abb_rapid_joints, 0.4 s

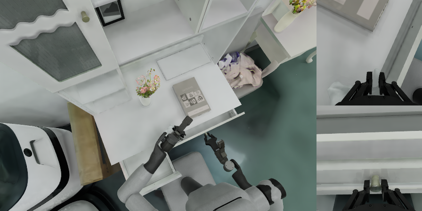R joints -43 12 -5 -103 9 -11 -7, 321 -247 -94, 94 0 -34, 0 -100 0, 19. L joints -64 27 69 -99 -68 68 -2, 426 -57 94, 20 -50 -84, -92 -40 2, 11. Camera 354 155 1200, 24 -12 -96, -42 -91 1
T_ROB_R: MoveAbsJ [-42.8,12.2,-4.6,-103.4,9.3,-11.2,-6.9], vmax, fine, tool0;
T_ROB_R: g_MoveTo 19.3;
T_ROB_L: MoveAbsJ [-64.1,27.2,69.0,-98.6,-68.3,68.0,-2.3], vmax, fine, tool0;
T_ROB_L: g_MoveTo 10.7;

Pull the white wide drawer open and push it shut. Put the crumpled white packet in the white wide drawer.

T_ROB_R: MoveAbsJ [-50.5,12.5,-4.2,-104.7,8.5,-17.4,-7.1], vmax, fine, tool0;
T_ROB_R: g_MoveTo 0.0;
T_ROB_L: MoveAbsJ [-61.9,21.8,69.0,-105.4,-105.0,66.9,44.4], vmax, fine, tool0;
T_ROB_L: g_MoveTo 0.0;
